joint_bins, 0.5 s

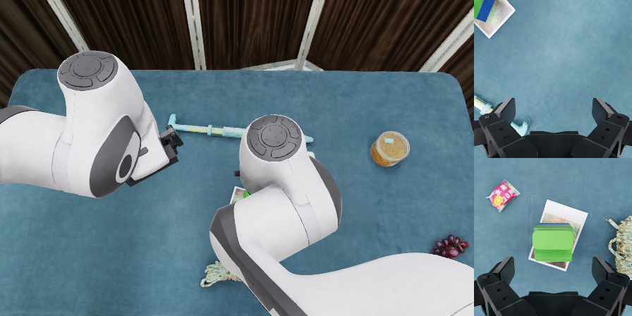R joints 16 -13 15 -155 1 144 70, 353 -50 158, 4 -3 -100, -100 -9 -4, 85. L joints -9 -18 -1 -152 -1 134 92, 394 184 202, -1 -1 -100, -56 83 0, 85. Camera 168 -1 854, 36 1 -93, 5 -100 1

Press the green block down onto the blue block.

129 128 127 128 128 128 128 255 128 128 128 128 128 128 128 255
